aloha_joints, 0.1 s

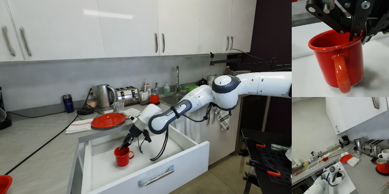R joints -16 90 53 -58 -37 164 -26, 849 255 -88, 49 53 -69, 62 -77 -15, 10. Camera 371 700 380, 51 -83 -24, -86 -50 -8
[-0.286, 1.565, 0.930, -1.016, -0.640, 2.864, -0.460, 0.11]

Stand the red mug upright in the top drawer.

[-0.237, 1.605, 0.950, -0.929, -0.618, 2.824, -0.512, 0.00]
